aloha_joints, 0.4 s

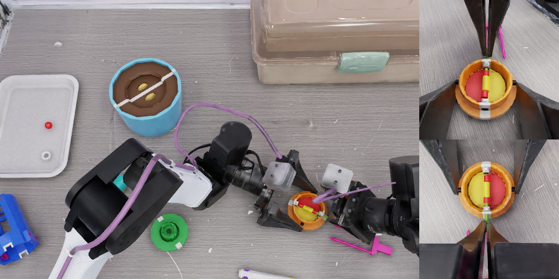R joints 10 68 26 -17 -36 -45, 223 -185 40, 31 65 -69, 91 -42 1, 3. L joints -43 136 68 50 70 18, 246 -136 23, -40 -91 -10, -92 40 0, 76. Camera 0 8 856, 42 4 -90, 2 -100 -4
[-0.745, 2.377, 1.183, 0.864, 1.215, 0.309, 0.84, 0.174, 1.190, 0.459, -0.291, -0.626, -0.778, 0.04]

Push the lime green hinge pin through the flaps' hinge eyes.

[-0.745, 2.377, 1.183, 0.864, 1.215, 0.309, 0.71, 0.209, 1.199, 0.464, -0.256, -0.602, -0.737, 0.00]
